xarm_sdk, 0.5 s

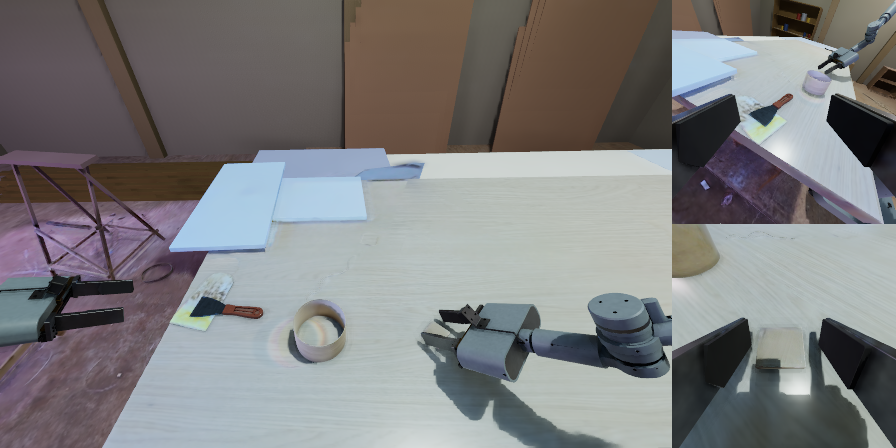R 643 -217 28, 54 54 -64, 71 -70 1, 70. L 637 431 142, 37 -87 -33, -87 -45 21, 88. Base. Camera 302 -2 578, 80 1 -61, 0 -100 -2
right.set_servo_cartesian([642.7, -217.0, 27.5, 179.5, -50.2, 45.7])
right.set_gripper_position(672)
left.set_servo_cartesian([636.7, 430.7, 142.3, 148.0, -66.9, -32.9])
left.set_gripper_position(848)
base.move(0.0, 0.0, 0.0)

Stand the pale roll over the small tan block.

right.set_servo_cartesian([643.2, -216.8, 49.5, 179.5, -50.2, 45.7])
right.set_gripper_position(727)
left.set_servo_cartesian([636.6, 430.9, 142.6, 148.0, -67.0, -33.0])
